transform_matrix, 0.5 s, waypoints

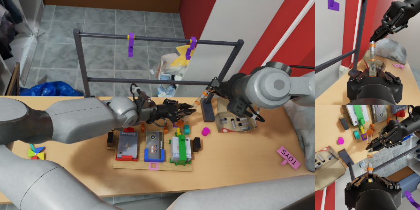R 466 -118 245, 59 3 -81, 39 86 31, 13. L 440 -74 164, 18 -95 -26, -95 -23 21, 21. Camera 15 232 873, 53 -20 -83, -16 -98 14
right matrix: -0.705 0.393 0.590 0.466 0.503 0.864 0.025 -0.118 -0.500 0.315 -0.807 0.245; gripper: 0.013
left matrix: 0.256 -0.951 0.175 0.440 -0.211 -0.232 -0.950 -0.074 0.944 0.206 -0.259 0.164; gripper: 0.021

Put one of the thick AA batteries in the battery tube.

right matrix: -0.708 0.390 0.589 0.465 0.499 0.866 0.027 -0.117 -0.500 0.313 -0.807 0.241; gripper: 0.026
left gripper: 0.008
